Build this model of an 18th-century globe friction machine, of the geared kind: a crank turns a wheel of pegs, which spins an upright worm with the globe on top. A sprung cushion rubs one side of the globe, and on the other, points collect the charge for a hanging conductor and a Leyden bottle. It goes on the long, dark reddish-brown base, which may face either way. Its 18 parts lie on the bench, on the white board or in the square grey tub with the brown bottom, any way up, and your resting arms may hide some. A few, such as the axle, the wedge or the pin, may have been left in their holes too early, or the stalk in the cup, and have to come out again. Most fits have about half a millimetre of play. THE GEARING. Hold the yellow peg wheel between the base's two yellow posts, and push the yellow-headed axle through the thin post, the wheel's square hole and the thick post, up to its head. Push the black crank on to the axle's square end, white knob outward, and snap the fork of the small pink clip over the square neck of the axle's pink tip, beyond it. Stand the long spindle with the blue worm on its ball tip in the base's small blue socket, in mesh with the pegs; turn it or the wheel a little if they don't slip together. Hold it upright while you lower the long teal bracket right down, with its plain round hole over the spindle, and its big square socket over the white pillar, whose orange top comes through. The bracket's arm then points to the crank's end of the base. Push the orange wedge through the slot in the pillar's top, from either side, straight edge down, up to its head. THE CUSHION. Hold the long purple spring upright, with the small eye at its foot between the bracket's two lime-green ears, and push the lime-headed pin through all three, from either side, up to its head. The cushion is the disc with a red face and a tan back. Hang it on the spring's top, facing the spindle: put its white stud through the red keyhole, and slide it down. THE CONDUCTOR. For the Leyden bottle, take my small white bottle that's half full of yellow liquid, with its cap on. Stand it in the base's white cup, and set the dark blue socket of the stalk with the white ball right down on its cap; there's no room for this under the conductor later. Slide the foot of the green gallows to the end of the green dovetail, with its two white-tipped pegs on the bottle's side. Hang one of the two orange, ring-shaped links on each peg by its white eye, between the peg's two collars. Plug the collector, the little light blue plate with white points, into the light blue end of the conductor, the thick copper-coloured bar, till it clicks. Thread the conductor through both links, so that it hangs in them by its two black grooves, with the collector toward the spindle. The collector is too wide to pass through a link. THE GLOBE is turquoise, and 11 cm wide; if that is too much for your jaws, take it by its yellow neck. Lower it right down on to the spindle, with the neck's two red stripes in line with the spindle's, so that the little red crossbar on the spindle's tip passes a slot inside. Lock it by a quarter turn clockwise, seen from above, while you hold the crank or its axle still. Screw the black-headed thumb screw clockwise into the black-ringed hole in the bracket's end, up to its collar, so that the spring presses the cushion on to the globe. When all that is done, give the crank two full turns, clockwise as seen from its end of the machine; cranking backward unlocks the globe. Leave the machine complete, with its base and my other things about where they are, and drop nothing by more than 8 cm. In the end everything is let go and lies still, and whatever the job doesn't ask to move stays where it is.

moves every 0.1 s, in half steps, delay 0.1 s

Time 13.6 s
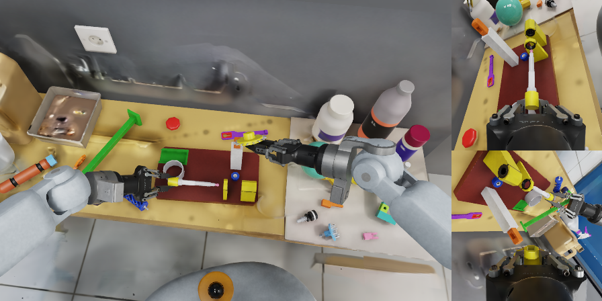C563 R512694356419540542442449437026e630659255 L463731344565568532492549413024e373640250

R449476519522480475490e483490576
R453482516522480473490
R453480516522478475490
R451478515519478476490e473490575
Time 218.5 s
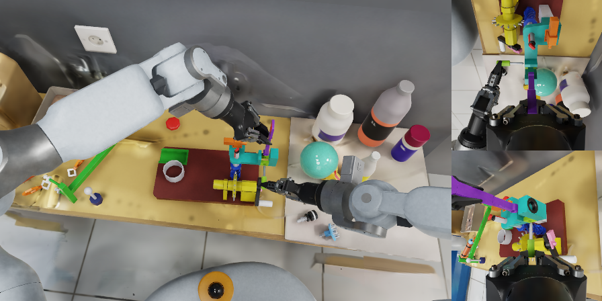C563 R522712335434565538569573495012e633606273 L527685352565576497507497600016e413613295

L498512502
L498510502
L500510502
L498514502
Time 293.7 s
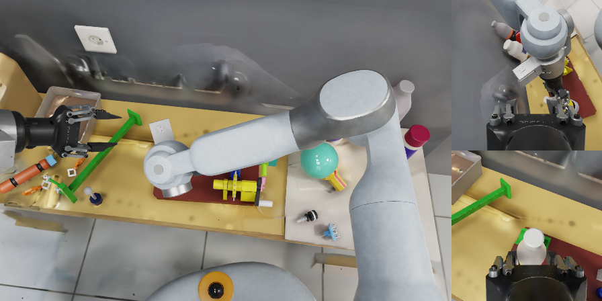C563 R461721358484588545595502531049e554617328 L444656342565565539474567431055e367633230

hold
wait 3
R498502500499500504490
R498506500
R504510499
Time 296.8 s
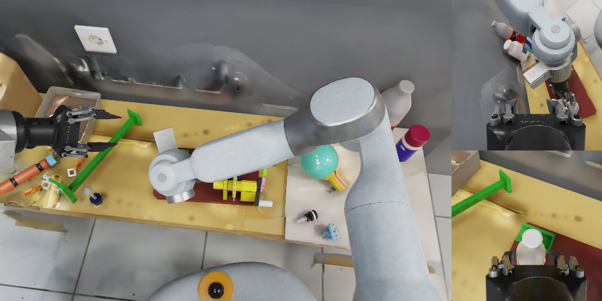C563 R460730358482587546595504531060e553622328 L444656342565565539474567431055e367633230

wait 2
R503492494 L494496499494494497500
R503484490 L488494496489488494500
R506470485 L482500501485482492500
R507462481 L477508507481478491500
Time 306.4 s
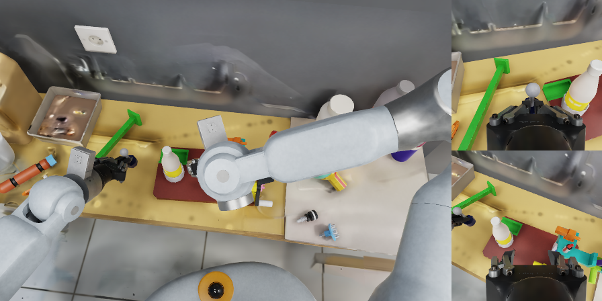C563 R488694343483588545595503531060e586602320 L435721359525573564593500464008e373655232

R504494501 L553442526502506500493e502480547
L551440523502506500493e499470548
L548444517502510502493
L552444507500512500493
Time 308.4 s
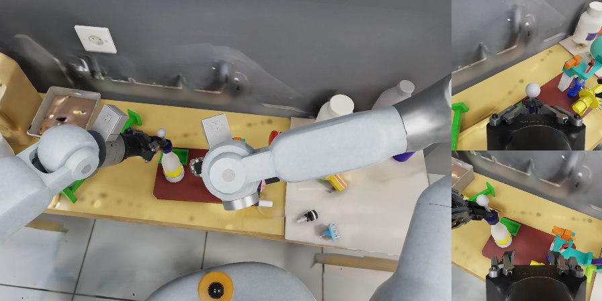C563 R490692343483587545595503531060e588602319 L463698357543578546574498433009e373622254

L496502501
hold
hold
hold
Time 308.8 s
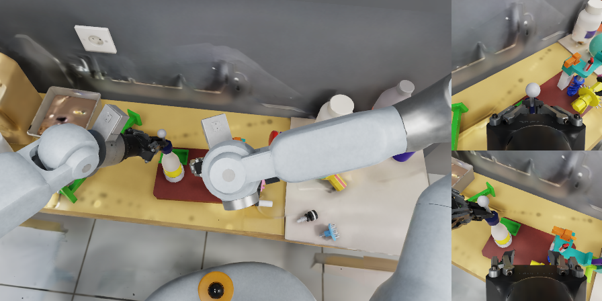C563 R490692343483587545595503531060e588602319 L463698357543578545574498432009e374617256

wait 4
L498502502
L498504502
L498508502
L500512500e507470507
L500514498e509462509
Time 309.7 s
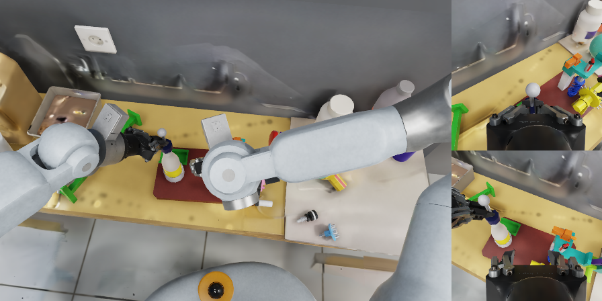C563 R490692343483587545595503531060e588602319 L463699357543578545574498432009e374616256

L494512499
L494514499
L498516500
L496518497e507482509
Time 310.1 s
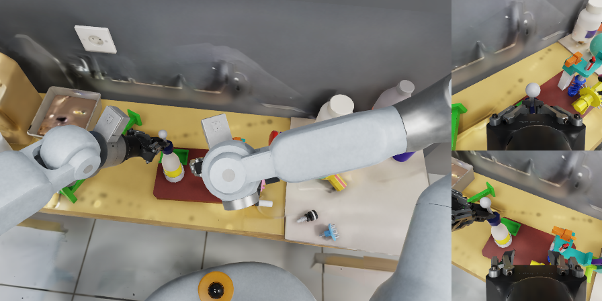C563 R490692343483587545595503531060e588602319 L463700358544578545574498432009e375612258

L495524495e509478511
L491532491
L491534489
L492534487
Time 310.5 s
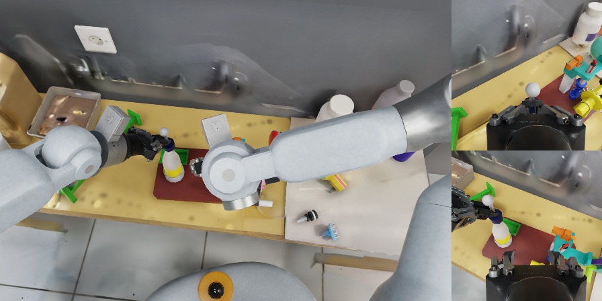C563 R490692343483587545595503531060e588602319 L464700359544576547573499432009e376610259

L490534484494500503493
L490534483494500503493
L490534483494500503493
L490534483494500503493e502496502
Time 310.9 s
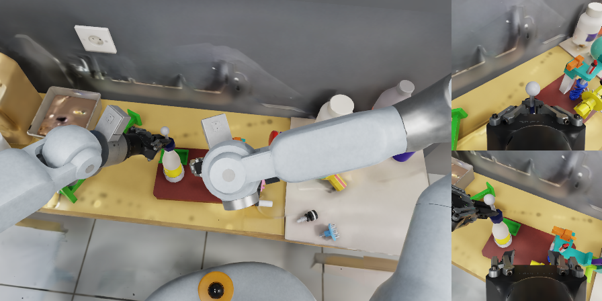C563 R490692343483587545595503531060e588602319 L464700360545576547573499432009e377609259

L490532483494500503493e502496502
L489532480494500503493
L490532483494498503492
L490530483494498503493
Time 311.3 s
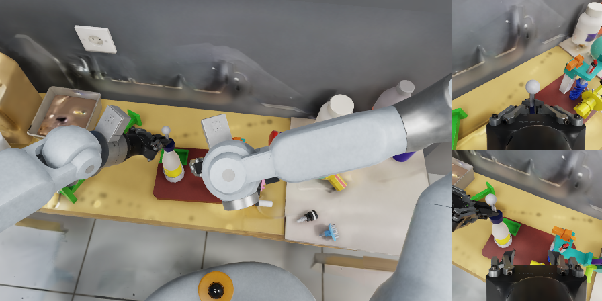C563 R490692343483587545595503531060e588602319 L464700360545576547573499432009e377609259

L491530481494500503493
L493530481494500503493
L493530481494500503493
L491530481494500503493
L493526481496500499493
L493520481501500496493
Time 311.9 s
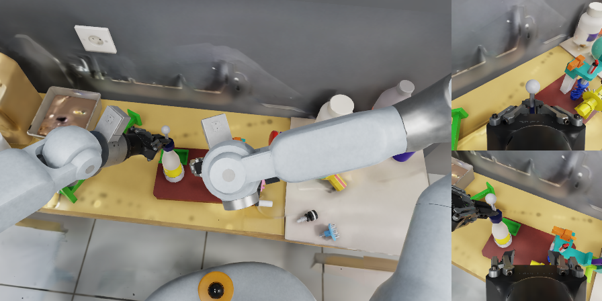C563 R490692343483587545595503531060e588602319 L464700360545576548573499432009e377609259

L493516481503500494493
L496512483503500494493
L498508486503500494493e492502485
L497504490505500495493
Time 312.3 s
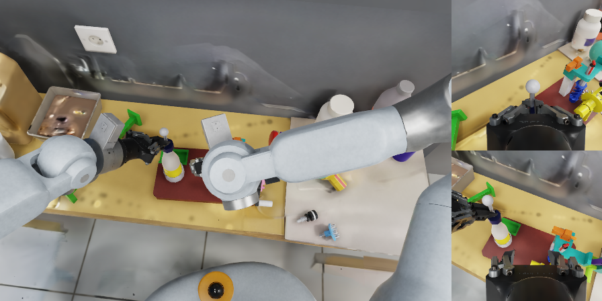C563 R490692343483587545595503531060e588602319 L463700359548571551573499432008e375610256

L495500491
L497498494
L499498496
hold
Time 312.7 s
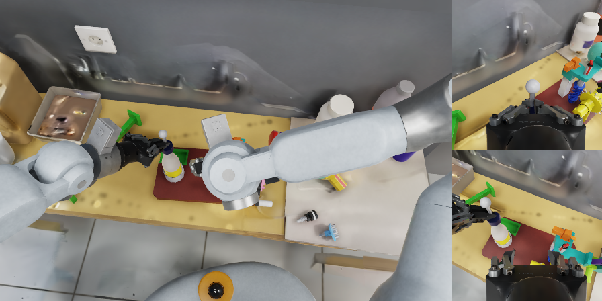C563 R490692343483587545595503531060e588602319 L463700358549570552573499432008e374610255

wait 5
L499502504486500502493
L501504508471500504493
L500502512481500503493
L497504508492500501493
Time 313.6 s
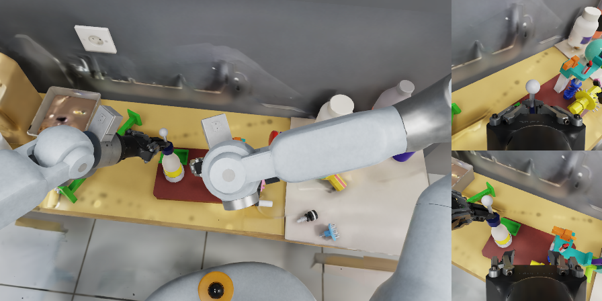C563 R490692343483587545595503531060e588602319 L463700358548576543573492432008e376608258

L498504502
L498502500e509478507
L501502496e509476505
L499504496
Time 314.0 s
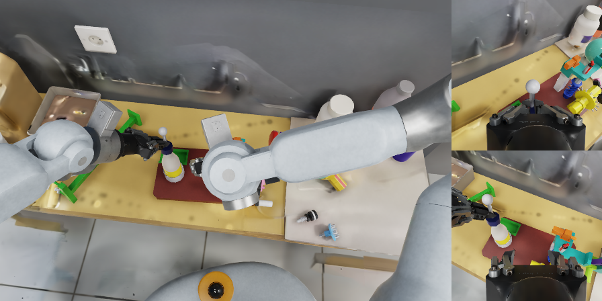C563 R490692343483587545595503531060e588602319 L463700358549577541573489433008e377606259

L501504494508500501493
L501504494516500500493
L503506490519502497493
L503508490517502496493
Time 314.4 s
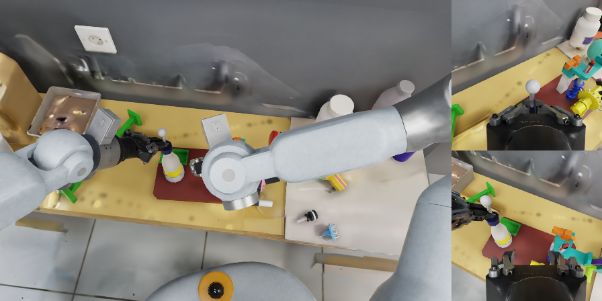C563 R490692343483587545595503531060e588602319 L463700358549573548573495432008e376606257

L501510494508500499493
L503508496
L500506498
L500504498
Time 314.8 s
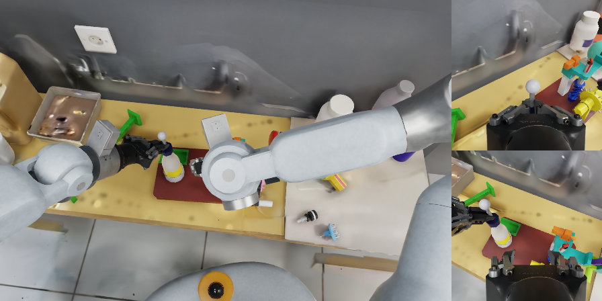C563 R490692343483587545595503531060e588602319 L463701357549570552573498432008e375608255

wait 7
L502506500
L502508502
L500510502
L497508504
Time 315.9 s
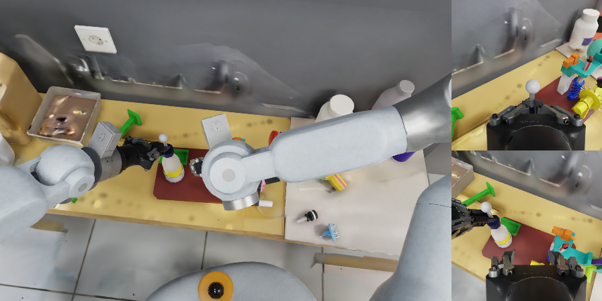C563 R490692343483587545595503531060e588602319 L463703356550570551573498432008e375608256

L497508504
L497506504
L497504504
L498504502
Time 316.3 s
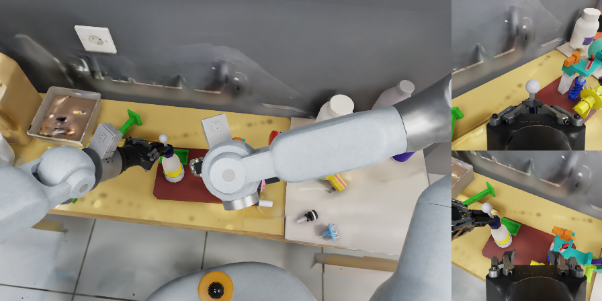C563 R490692343483587545595503531060e588602319 L463704357550570551573499432008e375609256

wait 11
L500504498498500500514
L500502498498500500513
L500502498500500500510
hold
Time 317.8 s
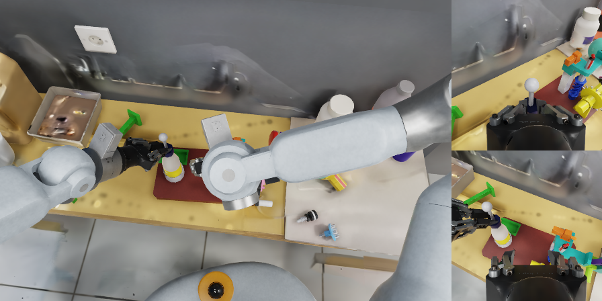C563 R490692343483587545595503531060e588602319 L463704357550570551573498432018e375609256

hold
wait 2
L495492495
L489484490
L482472483
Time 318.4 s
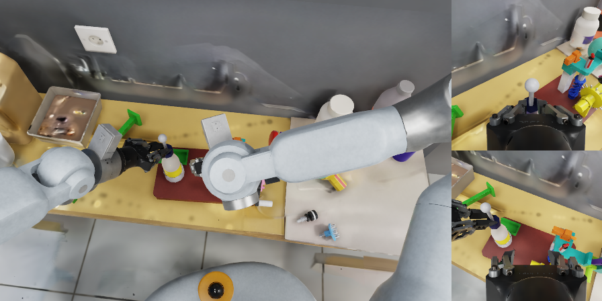C563 R490692343483587545595503531060e588602319 L462704356549570551573498432020e375609255

L481462479
L472466482503498496500
L466474485503496494500
L452502499501492494500
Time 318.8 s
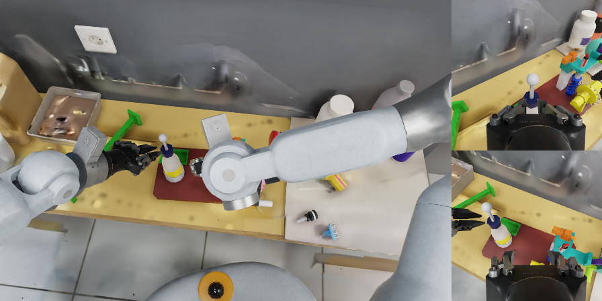C563 R490692343483587545595503531060e588602319 L457699352550570551574497432020e372608247

L444520512503492494500
L456522514503494496500e490526483
L455526516500494498513e493528489
L454528524503494496513
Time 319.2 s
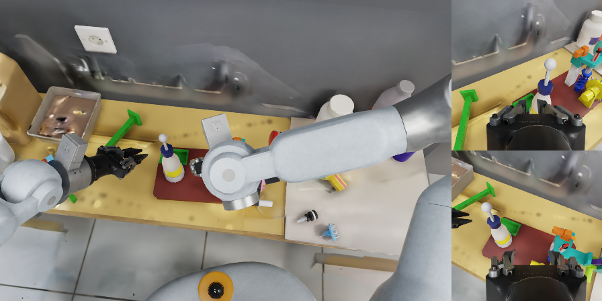C563 R490692343483587545595503531060e588602319 L448703352550568554576495436022e369611242

L446530527502494498509
L442534522500494498500
L438534524502494498500
L443534520502494500500
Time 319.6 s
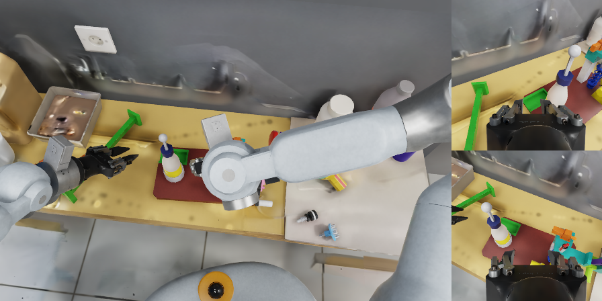C563 R490692343483587545595503531060e588602319 L438710356549567556578494438032e369615242

L441532518502494500500
L439530518502494500500e497526495
L439530518502494500500e497528495
L439524518504494499500
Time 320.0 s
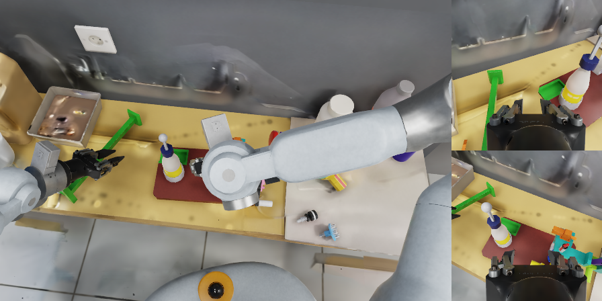C563 R490692343483587545595503531060e588602319 L426718359547566558581494441032e369619242

L433526517504494501500
L435526515502492502500
L445528515502492502500
L460524515
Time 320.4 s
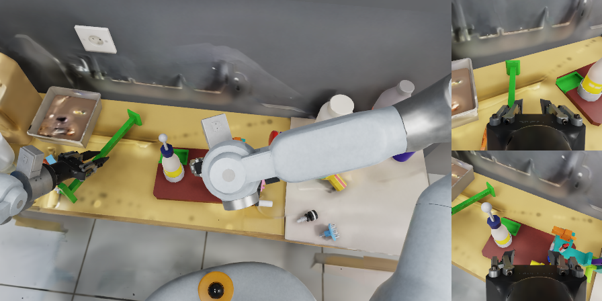C563 R490692343483587545595503531060e588602319 L414724361544566561583496445032e369622242

L466522513502496500500
L470516514e502518502
L483508510e500516500
L492504515504498501500
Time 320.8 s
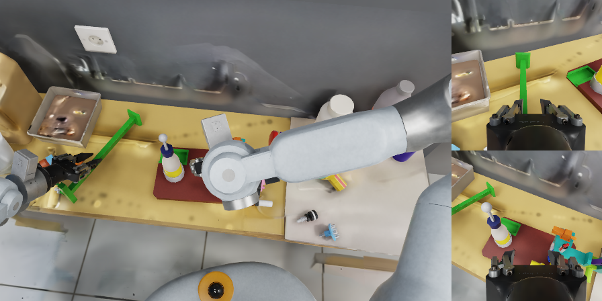C563 R490692343483587545595503531060e588602319 L408729362543566562584496447032e369625243

L496504518
L500508516502498502500
L498504518
L500502516
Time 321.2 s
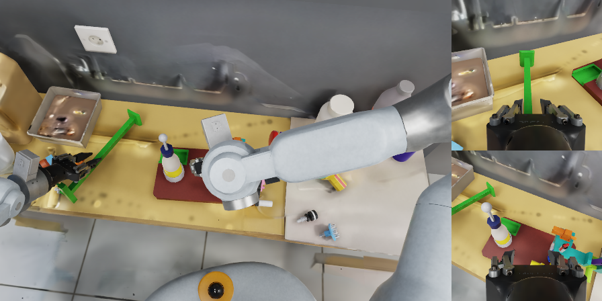C563 R490692343483587545595503531060e588602319 L407731364541566563585498448032e370627245

L498504516504498501500
L500502516
L503498510
L501492510
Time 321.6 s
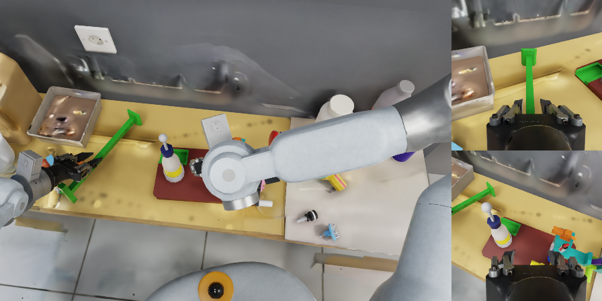C563 R490692343483587545595503531060e588602319 L406733365540566564586498449032e370628246

L501492510
L501492508
L503490508
L503490508
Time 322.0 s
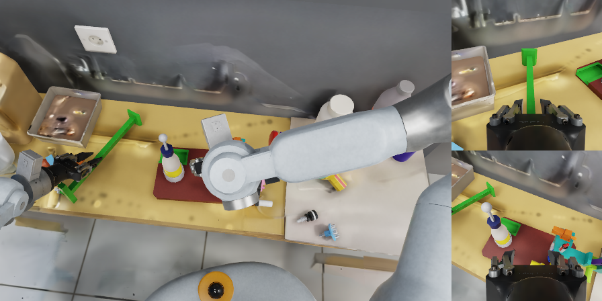C563 R490692343483587545595503531060e588602319 L406733366540565564586498449032e370628247

L501494506
L501496504
L500496502
hold
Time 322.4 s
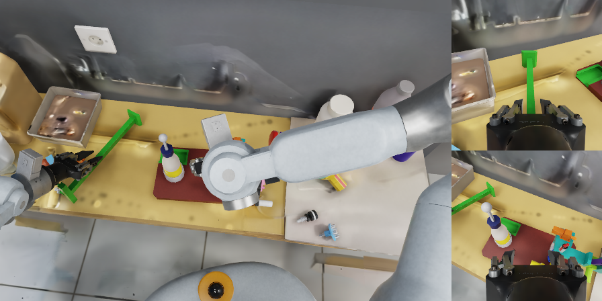C563 R490692343483587545595503531060e588602319 L407733366540565565586499449032e370628247

hold
hold
hold
L507510511
L511518522
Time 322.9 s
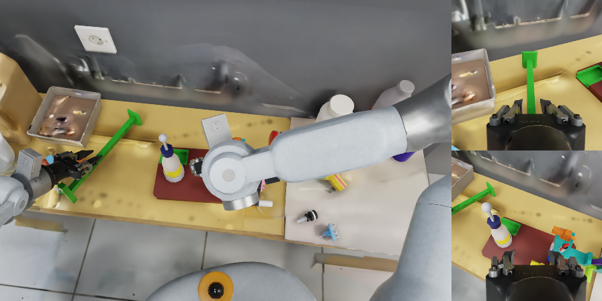C563 R490692343483587545595503531060e588602319 L407733367540565565586499449032e371628247

L515522526
L511522526500498500500
L506516517
L507514511
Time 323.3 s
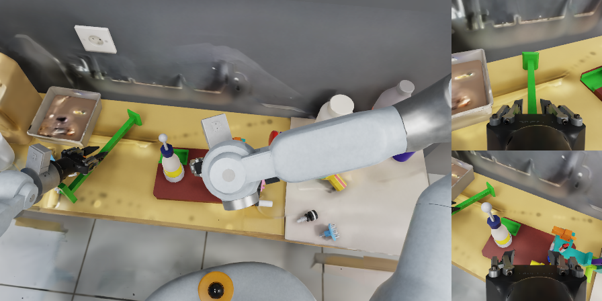C563 R490692343483587545595503531060e588602319 L409736372540565565586499449032e373630253

L504514513
L506514513
L503510506
L501508506
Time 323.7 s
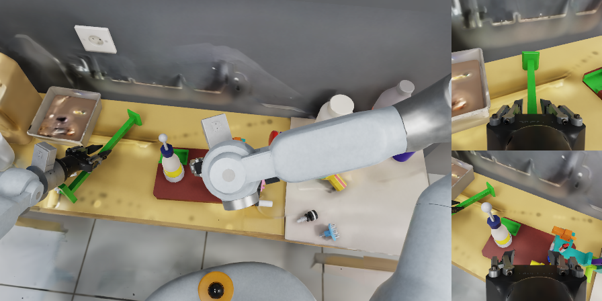C563 R490692343483587545595503531060e588602319 L411738374540565565586499449032e374632255

L505510509
L507510509
L505512509
L503508506
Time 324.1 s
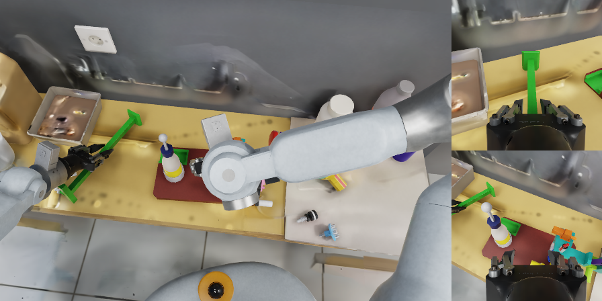C563 R490692343483587545595503531060e588602319 L411740376540565565586499449032e375633257

L502504502500500500468
L500502500500500500468
L500504500500500500480
L500504500500500500485
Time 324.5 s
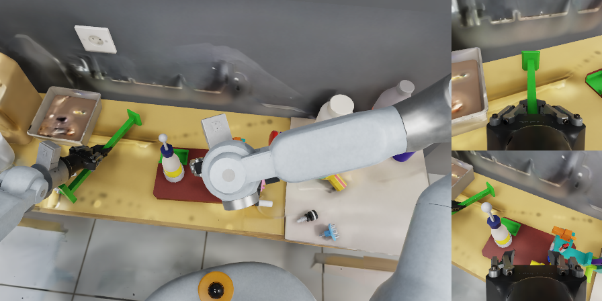C563 R490692343483587545595503531060e588602319 L412740376540565565586499449016e376634258

L500502500500500500485
L500502498500500500485
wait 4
L500494498503506505490
L500484498509510509490
L500472500514516514490
L501462506518520517490
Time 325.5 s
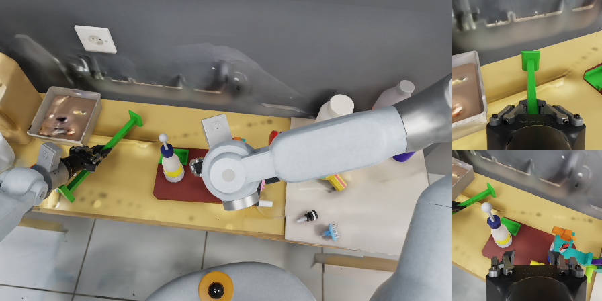C563 R490692343483587545595503531060e588602319 L412740376540564566583505445016e376633257

L505456511520522517490
L505458509522524519490
L505460507521524521490
L505462507521524521490
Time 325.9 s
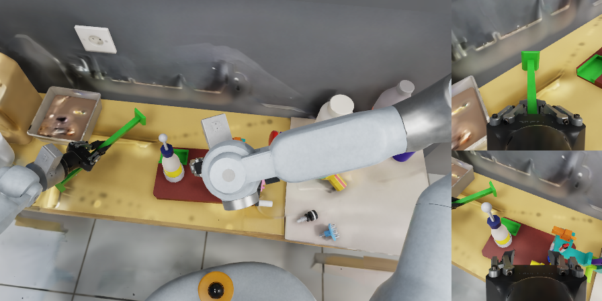C563 R490692343483587545595503531060e588602319 L413734376543561567570525433016e375630257

L507464507521524521490
L507468507521524521490e495494493
L507470507521524521490e497496494
L509468511521522521490
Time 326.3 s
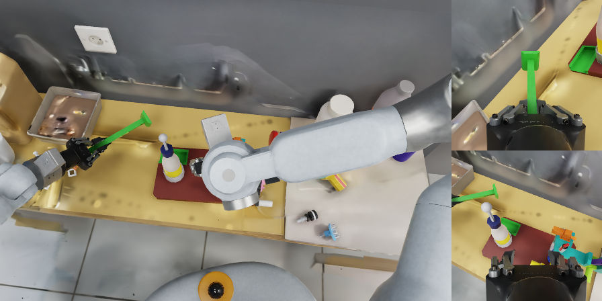C563 R490692343483587545595503531060e588602319 L414729376545559567551545426016e374628256

L509468509521524521490
L511470508521526521490
L511476510521524523490
L509474511521524523490
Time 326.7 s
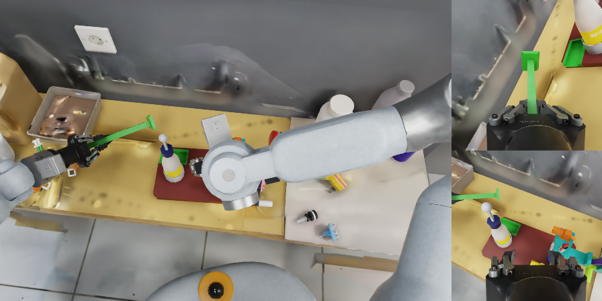C563 R490692343483587545595503531060e588602319 L416726377548557567528562427016e374626256

L511474508519524521490
L509476509519524521490e498502498
L509478507521524521490e498504498
L509472509522524519490
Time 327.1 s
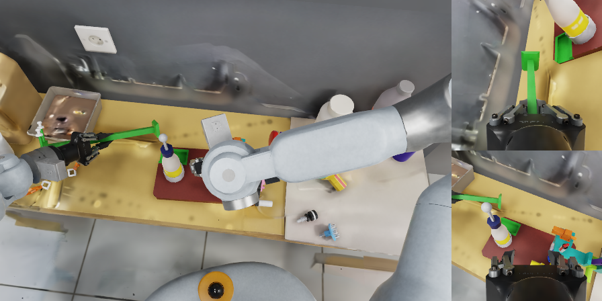C563 R490692343483587545595503531060e588602319 L419723377551556565502575433016e375625257

L507476507519524521490
L509476511521524521490
L511478508521526521490
L509480505519526521490
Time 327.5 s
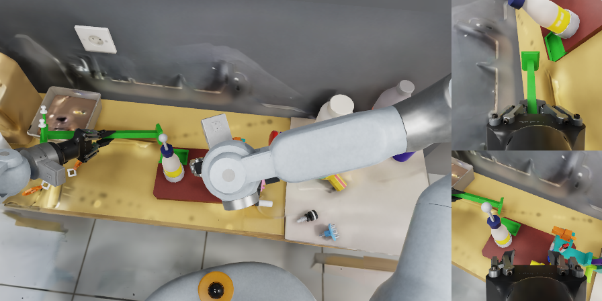C563 R490692343483587545595503531060e588602319 L421721377555556563478582447016e375625258

L509478507519526521490
L511476508519526521490e501498504
L511478508519526521490e501496504
L511474510522524517490
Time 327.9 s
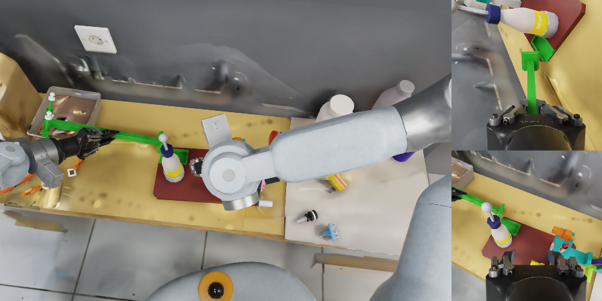C563 R490692343483587545595503531060e588602319 L423719377558558558455582464016e376624260

L511476508520526519490
L511478506519526521490
L511478508520528519490
L511480506520528519490
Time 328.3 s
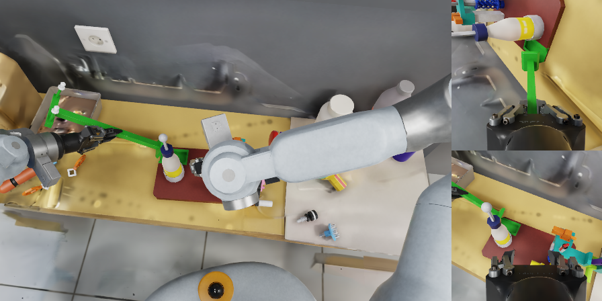C563 R490692343483587545595503531061e588602319 L425716377561559554438577486016e377622262

L509480505520528519490
L509478505520528517490
L509480507518528517490
L509480505518528519490e517474525
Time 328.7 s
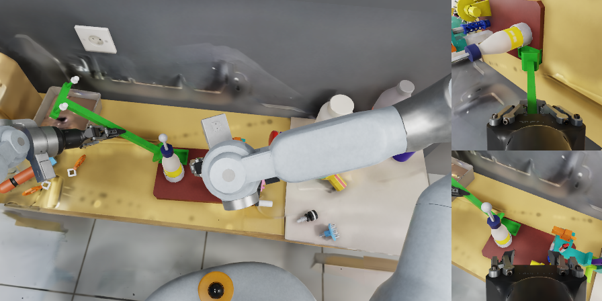C563 R490692343483587545595503531061e588602319 L428714376564560548427568511016e379620265

L511480506520528519490e517472525
L510480503520530519490
L510484503518530517490
L509482507518530517490
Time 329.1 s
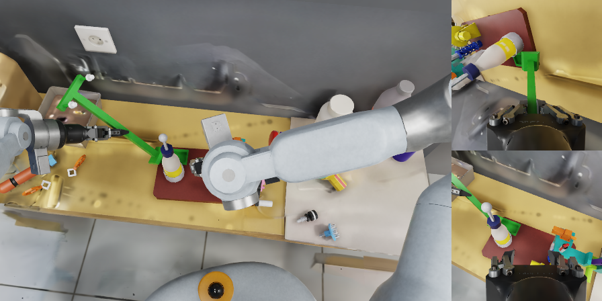C563 R490692343483587545595503531061e588602319 L431712375565564541424555535016e382616269

L509482505518530517490
L509482505516530514490
L509484505516532514490
L509486507518532515490
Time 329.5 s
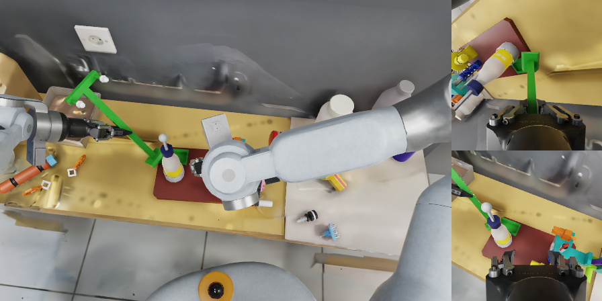C563 R490692343483587545595503531061e588602319 L434711375567567532431539561016e387613275

L509486507516532514490
L507488505516532514490
L507488507516532514490
L507488505514532514490
